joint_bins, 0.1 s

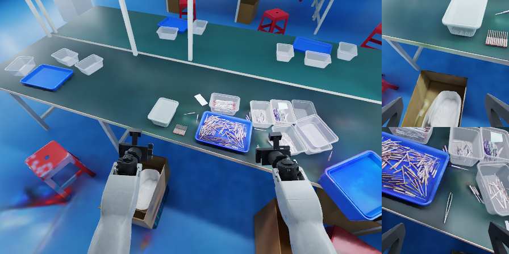R joints 6 -8 0 98 0 -39 0, 595 -278 219, 79 -7 -61, 1 -99 13, 89. L joints -5 8 1 -96 0 40 -1, 603 301 222, 79 10 -61, 1 -99 -14, 89. Torso joints -65. Base. Camera 160 59 946, 61 1 -79, 1 -100 0

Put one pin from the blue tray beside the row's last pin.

128 128 128 128 128 128 128 252 128 128 128 128 128 128 128 253 128 132 127 128
